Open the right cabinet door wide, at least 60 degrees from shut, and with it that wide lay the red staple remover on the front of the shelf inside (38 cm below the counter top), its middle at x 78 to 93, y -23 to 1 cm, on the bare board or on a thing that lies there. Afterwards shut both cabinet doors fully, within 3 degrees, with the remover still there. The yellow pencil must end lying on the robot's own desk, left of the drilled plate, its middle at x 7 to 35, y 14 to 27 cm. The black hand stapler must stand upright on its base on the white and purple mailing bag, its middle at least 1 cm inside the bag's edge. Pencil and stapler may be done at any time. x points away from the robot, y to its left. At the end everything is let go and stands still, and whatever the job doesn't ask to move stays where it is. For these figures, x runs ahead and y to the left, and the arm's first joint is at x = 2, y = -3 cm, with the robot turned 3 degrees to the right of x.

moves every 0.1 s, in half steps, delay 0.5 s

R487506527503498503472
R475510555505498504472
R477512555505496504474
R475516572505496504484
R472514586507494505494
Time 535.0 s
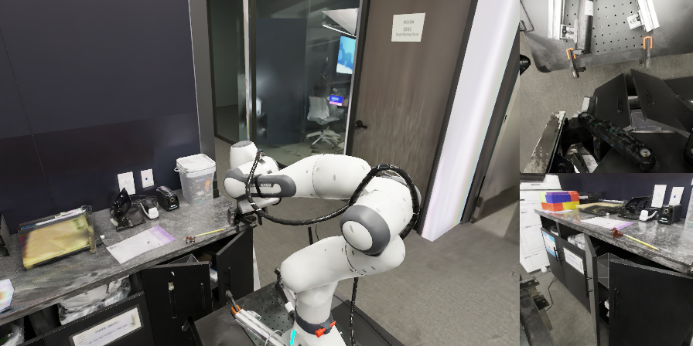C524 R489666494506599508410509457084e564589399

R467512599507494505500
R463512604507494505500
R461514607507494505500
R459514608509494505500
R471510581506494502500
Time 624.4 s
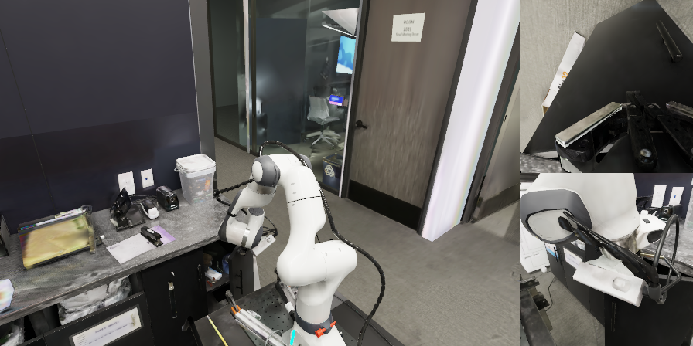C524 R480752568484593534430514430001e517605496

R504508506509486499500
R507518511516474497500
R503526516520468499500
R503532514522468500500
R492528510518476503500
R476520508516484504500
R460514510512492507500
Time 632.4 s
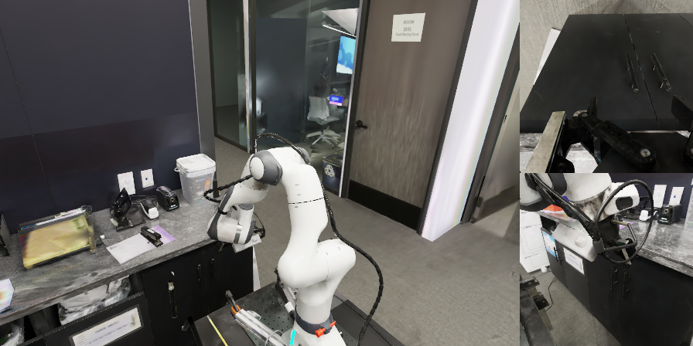C524 R462737558476591535418500442084e515595484

hold
hold
hold
hold
hold
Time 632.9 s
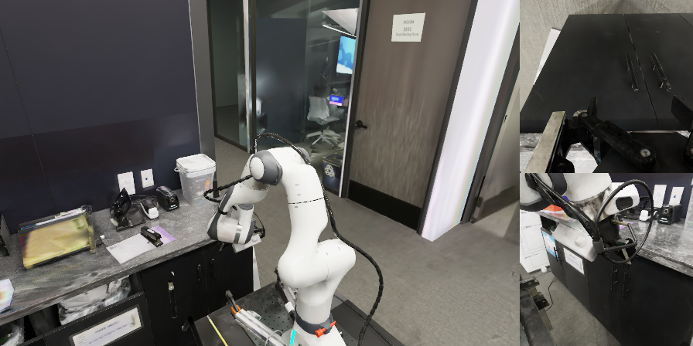C524 R462737558476591535418500442084e515595484

hold
hold
hold
hold
hold
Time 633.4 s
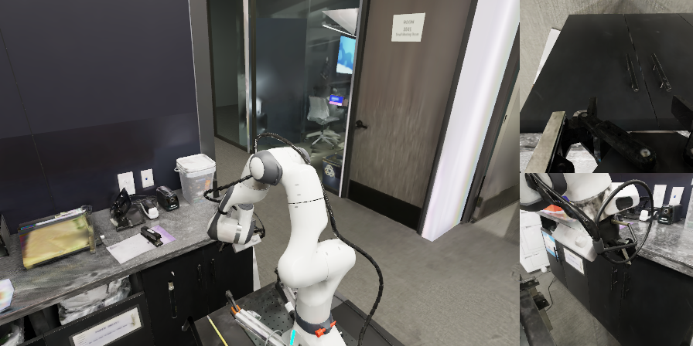C524 R462737558476591535418500442084e515595484

done
